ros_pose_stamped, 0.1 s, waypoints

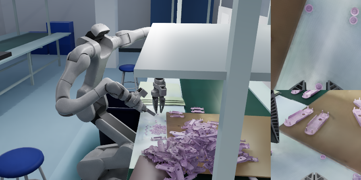R 213 50 65, 44 63 -64, 82 -57 0, 0. L 196 182 29, 1 0 -100, -74 -67 -1, 25. Base. Camera 819 -1414 809, -42 84 -34, 89 45 0
right_pose: {position: {x: 0.2126, y: 0.0503, z: 0.0647}, orientation: {x: -0.803, y: -0.420, z: -0.375, w: 0.197}}
right_gripper: {position: 0.0000}
left_pose: {position: {x: 0.1955, y: 0.1823, z: 0.0292}, orientation: {x: -0.913, y: 0.408, z: -0.002, w: 0.003}}
left_gripper: {position: 0.0251}
base: {forward: 0.0000, left: 0.0000, turn_left: 0.000}

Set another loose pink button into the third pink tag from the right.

right_pose: {position: {x: 0.2126, y: 0.0504, z: 0.0644}, orientation: {x: -0.804, y: -0.420, z: -0.371, w: 0.197}}
left_pose: {position: {x: 0.1918, y: 0.1830, z: 0.0271}, orientation: {x: -0.914, y: 0.406, z: -0.004, w: 0.001}}
left_gripper: {position: 0.0257}
base: {forward: -0.0012, left: 0.0004, turn_left: 0.001}
